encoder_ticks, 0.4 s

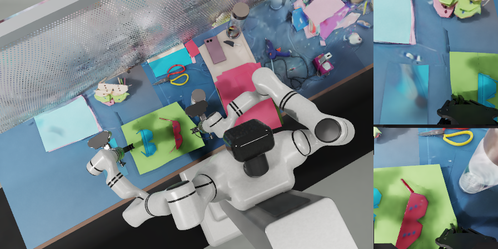R joints 77 119 -154 -82 -130 -71 284, 222 62 53, 16 12 -98, 1 -99 -12, 9. L joints -5 -99 67 79 134 90 -165, 271 396 54, 17 -18 -97, 1 -98 18, 9. Camera 74 185 1246, 15 -7 -99, -41 -91 0
2924,3403,296,1112,570,1240,5282,9,1996,920,2816,2945,3575,3073,170,9

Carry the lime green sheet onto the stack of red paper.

3005,3340,407,1029,657,1134,5287,0,1965,994,2769,3029,3520,3206,96,0
